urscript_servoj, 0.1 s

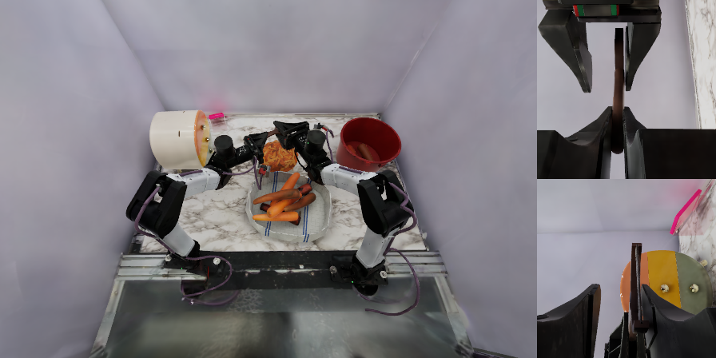R joints 31 108 64 43 -1 89, 463 18 244, 85 53 -1, -1 -1 -100, 39. L joints -22 95 46 46 35 90, 424 62 231, 55 -84 -3, -4 2 -100, 10. Camera -110 16 853, 49 3 -87, 7 -100 0
servoj([0.5431, 1.8807, 1.1186, 0.7587, -0.0204, 1.5552]) # right
rq_move(145) # right
servoj([-0.3884, 1.6518, 0.8114, 0.8101, 0.6042, 1.5624]) # left
rq_move(228) # left

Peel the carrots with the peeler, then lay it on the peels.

servoj([0.5429, 1.8400, 1.0677, 0.7595, -0.0189, 1.5551]) # right
rq_move(148) # right
servoj([-0.3875, 1.6578, 0.8119, 0.8477, 0.6045, 1.5585]) # left
rq_move(255) # left
